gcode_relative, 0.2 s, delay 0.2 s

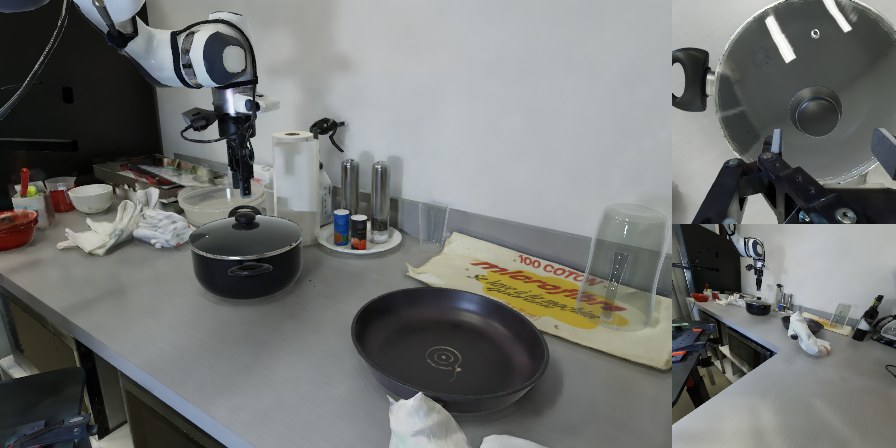R 518 439 210, -1 -1 -100, -1 100 -1, 74. Camera 329 -525 499, 36 86 -35, 92 -39 0

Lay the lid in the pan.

G91 G1 X1.0 Y-0.7 Z-13.5 A0.0 B0.0 C0.0 S67.3
